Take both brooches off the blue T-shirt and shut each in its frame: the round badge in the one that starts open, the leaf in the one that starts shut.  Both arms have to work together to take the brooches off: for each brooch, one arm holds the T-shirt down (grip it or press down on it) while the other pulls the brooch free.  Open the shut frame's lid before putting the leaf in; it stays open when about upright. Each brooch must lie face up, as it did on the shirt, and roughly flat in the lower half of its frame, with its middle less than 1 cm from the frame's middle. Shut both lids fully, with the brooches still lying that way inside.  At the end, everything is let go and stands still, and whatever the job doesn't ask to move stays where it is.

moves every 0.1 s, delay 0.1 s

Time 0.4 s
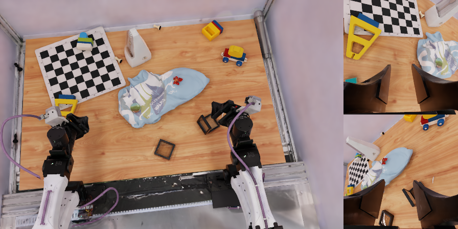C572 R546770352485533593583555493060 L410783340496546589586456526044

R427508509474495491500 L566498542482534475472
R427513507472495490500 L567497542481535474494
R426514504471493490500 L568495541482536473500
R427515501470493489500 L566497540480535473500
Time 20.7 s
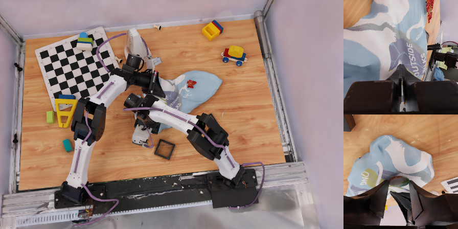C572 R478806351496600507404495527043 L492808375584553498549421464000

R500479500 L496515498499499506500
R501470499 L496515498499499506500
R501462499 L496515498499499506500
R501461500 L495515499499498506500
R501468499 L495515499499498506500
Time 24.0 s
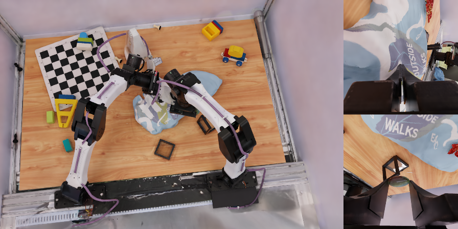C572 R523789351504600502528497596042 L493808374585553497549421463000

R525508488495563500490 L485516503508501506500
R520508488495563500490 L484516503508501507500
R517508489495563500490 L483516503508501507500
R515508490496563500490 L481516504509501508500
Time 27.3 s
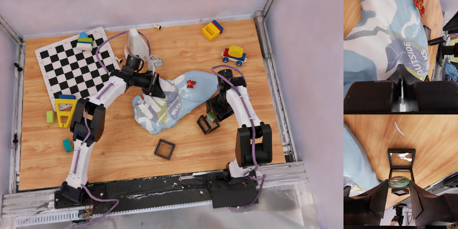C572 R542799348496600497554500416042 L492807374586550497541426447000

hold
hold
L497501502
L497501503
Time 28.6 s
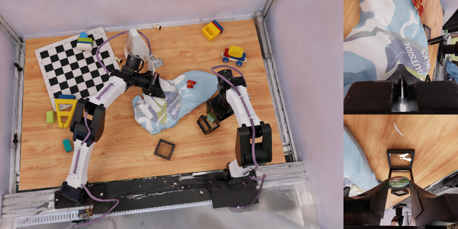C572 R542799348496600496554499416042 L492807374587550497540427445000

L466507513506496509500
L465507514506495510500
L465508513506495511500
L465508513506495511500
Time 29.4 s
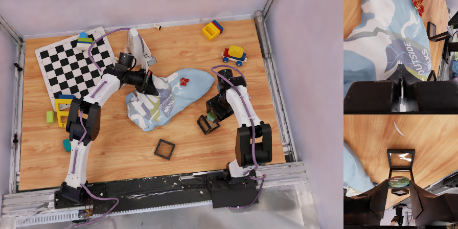C572 R542799348496600497554499416042 L484807377585552500543431442000

L474507509504495510500
L477507508503495510500
L478507508503495509500
L479506508503495509500
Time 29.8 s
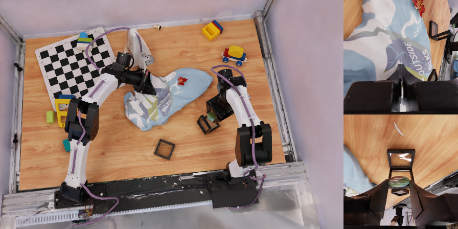C572 R542799348496600497554499416042 L483807378585553501544432441000

L479506508503495509500
L479506508503495509500
L479506507503495509500
L479506507503495509500
L479506507503495509500
L479506507503495509500
L479506508503495509500
L479506507503495509500
L479506507503495509500
L500500500500500500500
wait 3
L496502502502500501500
L493503503504500501500
L489504504505501502500
L485504505506501502500
L481504506507500502500
L477504508507499503500
L474504509507499504500
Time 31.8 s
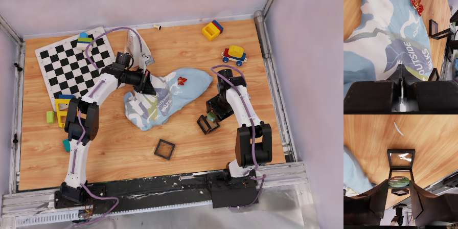C572 R542799348496600497554499416042 L482807378586552501541433439000

L471504509507498505500
L472505509506497506500
L474505507505497506500
L478505506504497507500
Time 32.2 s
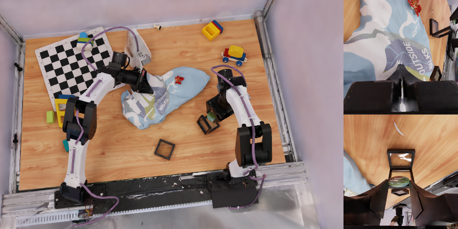C572 R542799348496600497554499416042 L479807379586550502540434436000

L480505505504497507500
L481505505503497507500
L481505505503496506500
L481504505503496506500
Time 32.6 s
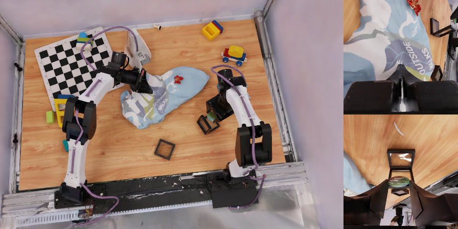C572 R542799348496600497554499416042 L479807379586550502539435435000

L481505504502496506500
L481504504502496506500
L481505504502496506500
L482504505502496506500
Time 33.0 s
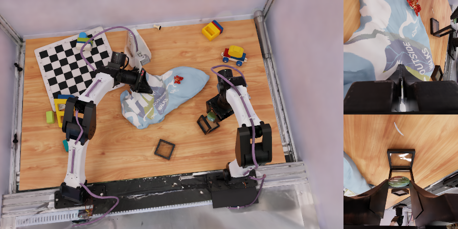C572 R542799348496600497554499416042 L479807379586550502540435435000

L482505504502496507500
L482504505502496507500
L482505505502496506500
L482505505502496506500
L482505504502496506500
R498507503502501501490 L483498509505493509500
R497513507504502501490 L484492513508489512500
R496523505504502501490 L488473516515485516500
R495532499503502501490 L493454519521481519500
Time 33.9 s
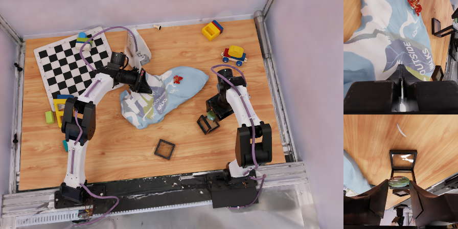C572 R542799350496600499553502415042 L477807380584553505544437436000

R496536493500502500490 L491434513529480519500
R495535492 L486415508535481517500
R494529493 L477409499537485512500
R495525492499500500490 L470408498539489508500
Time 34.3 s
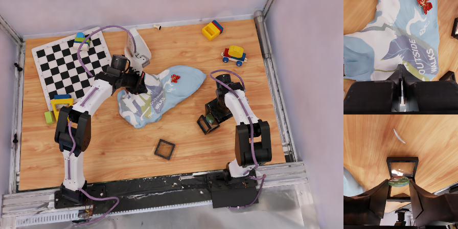C572 R541808348495600500551502414042 L472801379566570528567463436000

R497520492498500500490 L456426497535491505500
R498518491497499499490 L446445495532493505500
R499514490497499499490 L445458497526494503500
R499511490497499499490 L449461498524495502500
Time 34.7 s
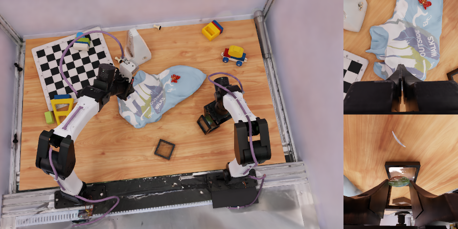C572 R540812347495600500551502414042 L457789373553568550576487437000

R499509491 L469460500520497499500
R500509491 L484460500517500497500
R500509491 L497461503515502496500
R500509491 L502464505513502495500
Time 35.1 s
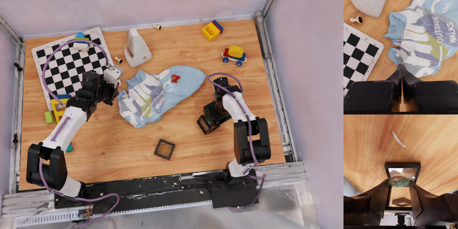C572 R540812347495600500551502414042 L445788371546567558580496441000

R500507492 L505465505512502495500
R500505496 L506465505512502494500
R500502499 L506464505512503494500
L507464505512503494500
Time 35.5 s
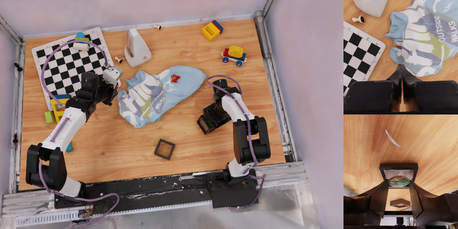C572 R540814345496600498552500414042 L444788371545567559581497441000

L506466505511503494500
L506474503508503495500
L505486501504502497500
L504498500
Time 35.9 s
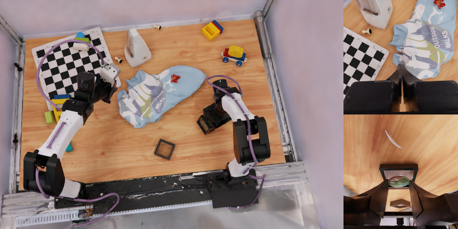C572 R540814345496600498552500414042 L445779372549558565580501440000

L502503499
L501503499
L501503499
L501503499
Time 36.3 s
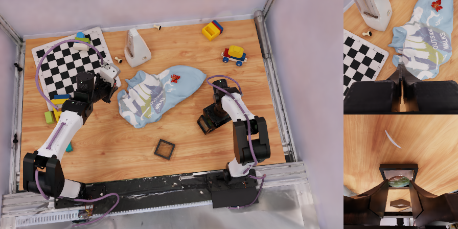C572 R540814345496600498552500414042 L445778372550557565579500439000

L501503499
L500503500
L500503500
L499503500
L499503500
L499503500
R500500500500500500515 L499503500
R500500500500500500515 L500503500
R500500500500500500513 L500502500
hold
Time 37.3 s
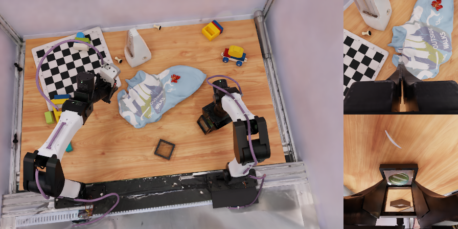C572 R540814345496600498552500414056 L445779372550558565579500439000

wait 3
R500497500 L499499501
R500494500
R501484500
R501475500
R504456504501501499500
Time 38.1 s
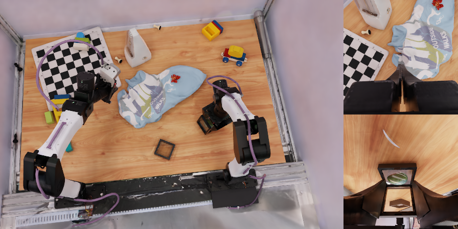C572 R540814344497600496552498414056 L445779372550558565580500439000

R506439510503502499500
R506438510507505492460
R505447503509508486460
R495464491513509477460
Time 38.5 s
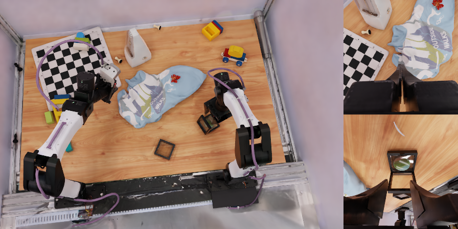C572 R541801348499600500550500414032 L445779372549558565580500439000

R484473487517508472482
R477482489519505474488
R477489491518503479500
R486504497513503487500
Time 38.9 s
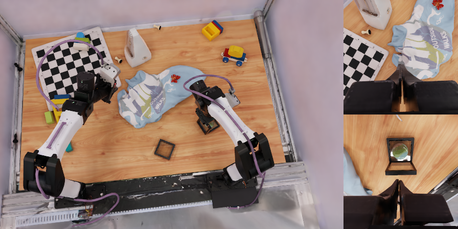C572 R532795342522597513552500415000 L445779372549558565580500439000

R492517501509502493500
R501523500503502495500
R505523499500502495500
R504513502501501497500
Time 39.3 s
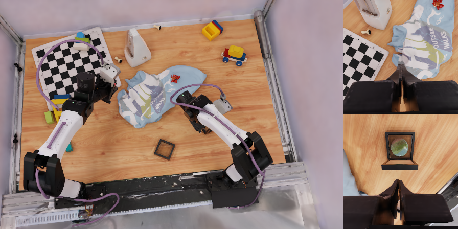C572 R529799339530594518553500415000 L445779372549558565580500439000

R502505504
R501501504
R501499505
R502499504
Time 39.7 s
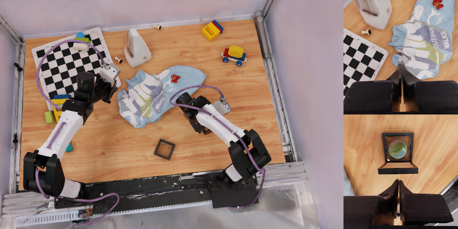C572 R529802338531594517552499415000 L445779372549558565580500439000

R502499503
R502499503
R501499502
hold
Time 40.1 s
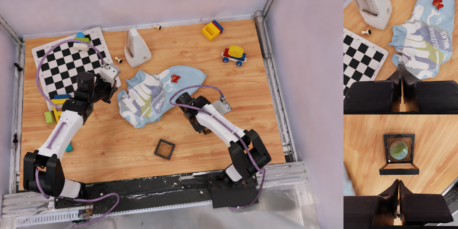C572 R530802339531593519552499415000 L445779372549558565580500439000

hold
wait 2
R506500505500498500500
R511501510500496500500
R520501516500496501500
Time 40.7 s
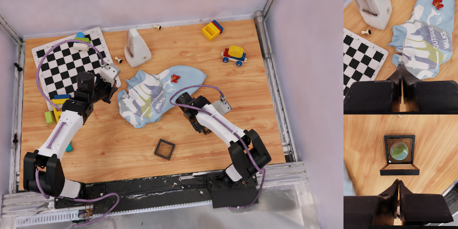C572 R530802340532593519553500415000 L445779372549558565580500439000

R527502520500496501500
R530504522501497501500
R527505522502496501500
R524509520503496502500
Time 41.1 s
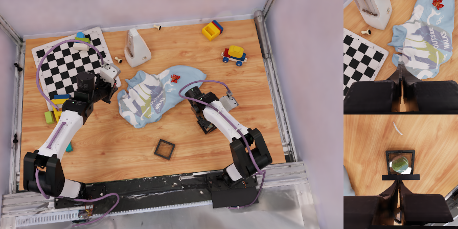C572 R537804345532593518552499415000 L445779372549558565580500439000

R521513520503497502500
R517516515503498501500
R512516512502499501500
R507516506500499501500
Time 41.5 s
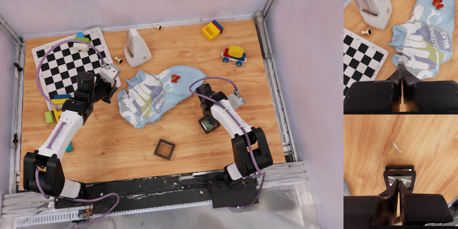C572 R544808348532593520552500415000 L445779372549558565580500439000

R507515502498499500500
R505510501
R504506501
R505497502
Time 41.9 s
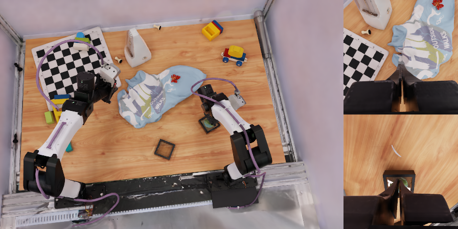C572 R546811349532593519552500415000 L445779372549558565580500439000

R507489502498498501500
R505478501497493502540
R501467501496488503540
R485462498495476506540
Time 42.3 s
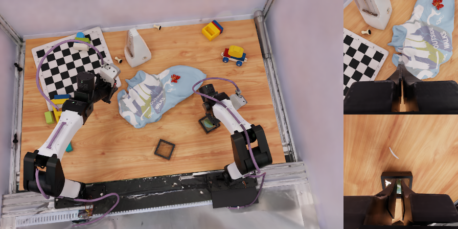C572 R547810348533593518554497416022 L445779372549558565580500439000

R472463491494467509540
R462467482491458511540
R454470476489452511532
R450471477488450511510
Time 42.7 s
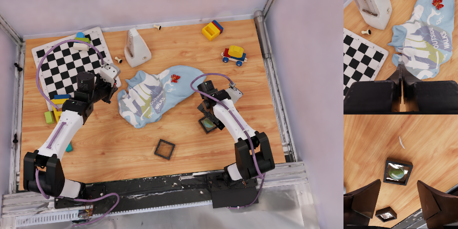C572 R542801346523595520575496434080 L445779372549558565580500439000

R450474477488450510500
R451479477487450508500
R452485476486450506500
R452490475485450504500
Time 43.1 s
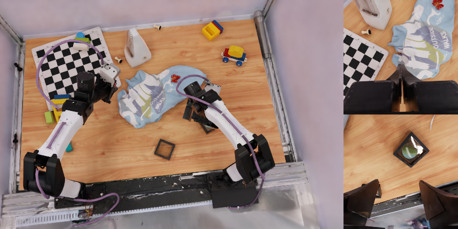C572 R530795341510598519595496470086 L445779372549558565580500439000

R453491475485450504500
R453491476484450503500
R454491476484451503500
R454495476484451500500
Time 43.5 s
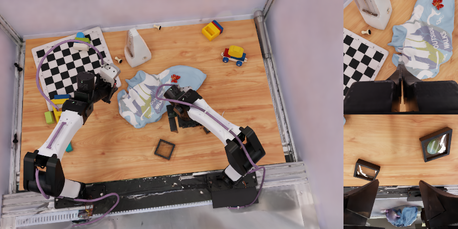C572 R514794334504600507597495523086 L445779372549558565580500439000

R455498475483452498500
R456501474483453494500
R456504474483454492500
R461504474483458491500
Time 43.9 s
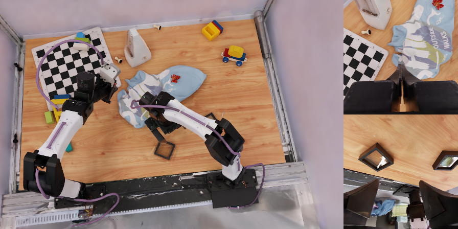C572 R500795328509600497576495565086 L445779372549558565580500439000

R466503475484462490500
R477505480485470491500
R485507483487476491500
R495509487489484492500
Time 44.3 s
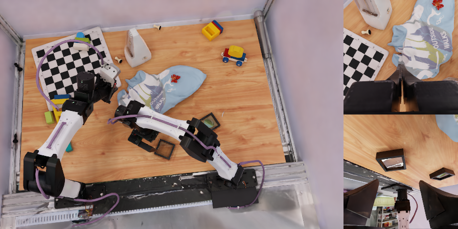C572 R488800322522597492547496588086 L445779372549558565580500439000

R499509490491490494500
R501503493493495497500
R500498495494497499500
R499496496495498500500
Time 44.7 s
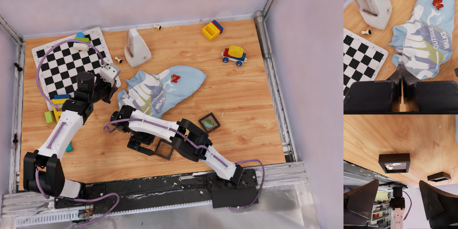C572 R487803320530595490538498592086 L445779372549558565580500439000

R499496496496498500500
R498496496496499501500
R498496496496499501500
R498497496496499501500
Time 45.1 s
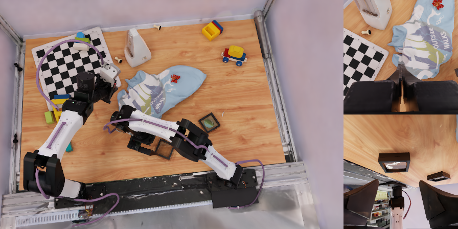C572 R488803320530595490538498593086 L445779372549558565580500439000

R498498497496500500500
R499499497
R500500498
hold
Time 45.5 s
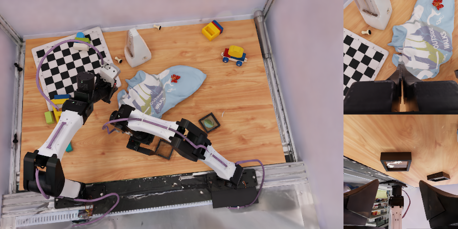C572 R487802320530594487537501593086 L445779372549558565580500439000

hold
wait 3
R497510500502501502500
R494520499502501504500
R496530497502501504500
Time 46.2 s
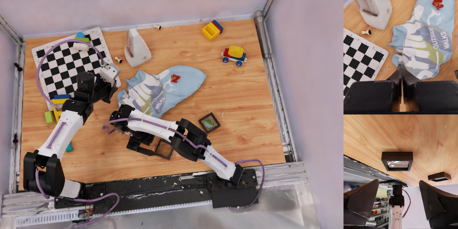C572 R487803319530594486537502593086 L445779372549558565580500439000

R498534496502501503500
R499529496501501502500
R499523497501501501500
R498516497
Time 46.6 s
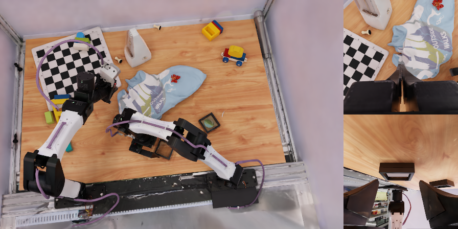C572 R488811319530594486537502593086 L445779372549558565580500439000

R499512497
R500510496
R500508496
R500508496
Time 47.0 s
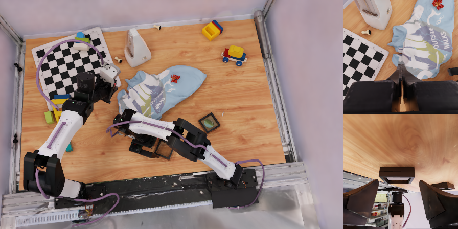C572 R488812319529595486537502593086 L445779372549558565580500439000

R500506497
R499504498
R500502499
hold
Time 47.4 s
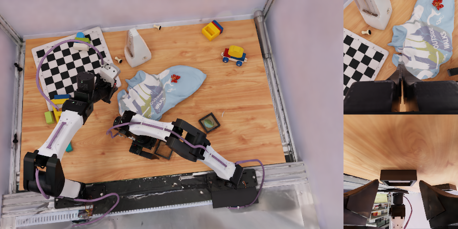C572 R488814318530595487537502593086 L445779372549558565580500439000

hold
hold
R498501501500500501472
R495503502501500502472
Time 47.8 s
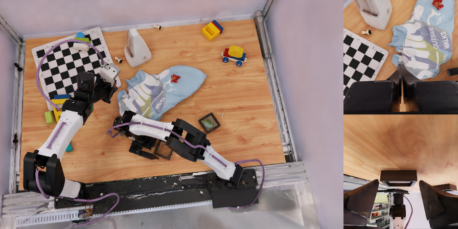C572 R488814318529595487538501593086 L445779372549558565580500439000

R493500503504500508479
R491496505506500514490
R497491502507500517490
R499485501508500518490
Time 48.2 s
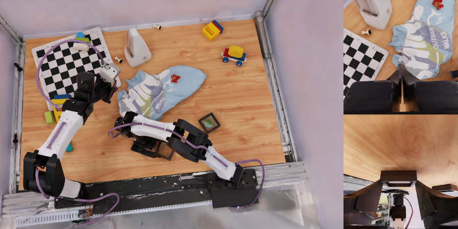C572 R489814317527595488538501593069 L445779372549558565580500439000

R494486503506500515490
R490487505505500512490
R487490506504500509490
R491491504503500506490
